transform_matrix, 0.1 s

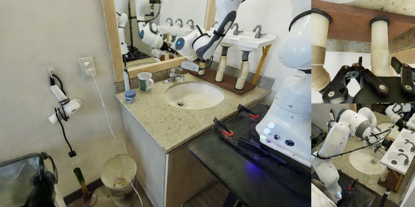R 635 -196 131, 23 -84 -50, 96 28 -2, 70. Camera -159 633 489, 74 -40 -55, -48 -88 -1
matrix: -0.156 0.960 0.231 0.635 0.473 0.278 -0.836 -0.196 -0.867 -0.021 -0.498 0.131; gripper: 0.070

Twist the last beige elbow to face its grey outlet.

matrix: -0.157 0.952 0.261 0.649 0.477 0.305 -0.824 -0.209 -0.865 -0.005 -0.502 0.123
